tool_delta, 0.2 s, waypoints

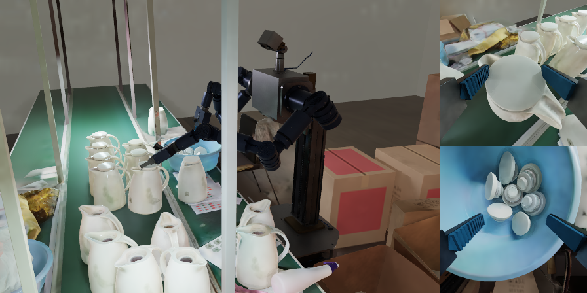R -140 744 2261, -28 95 -10, -34 0 94, 91. L -319 649 1572, -82 53 20, 26 4 96, 76. Camera 926, 0 34 94, 100 0 0

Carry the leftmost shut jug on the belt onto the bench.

R499500500 L436466420496501506459
